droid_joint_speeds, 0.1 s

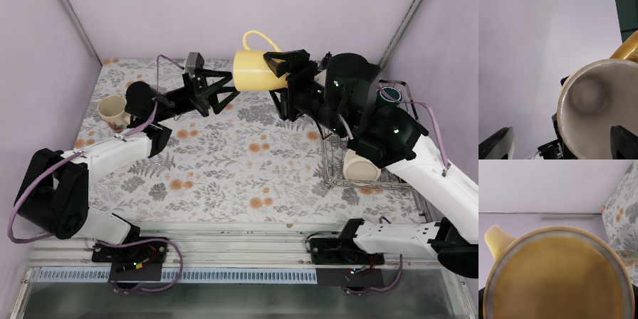R joints 53 62 80 -30 13 88, 247 -60 434, 77 60 -20, -11 -18 -98, 74. L joints -27 81 46 62 51 -100, 276 24 376, 16 -94 30, -26 26 93, 62. Camera -186 7 846, 50 -1 -87, 1 -100 1

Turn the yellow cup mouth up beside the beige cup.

[-0.01, 0.00, 0.00, 0.00, -0.01, 0.00, 0.64, -0.26, 0.22, 0.33, -0.12, -0.16, 0.09, 0.33]
